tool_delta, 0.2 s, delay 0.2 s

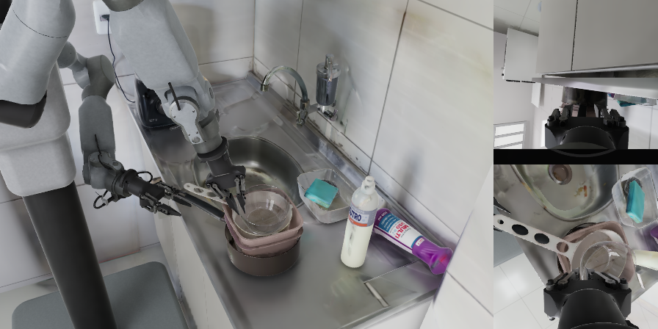R -15 697 763, 32 95 -3, 95 -32 -2, 15. L -172 792 874, 87 10 -49, 48 9 87, 47. Camera 838, 0 59 80, 100 0 0

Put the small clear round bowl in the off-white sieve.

R499501468500500500505 L500500500500500500501
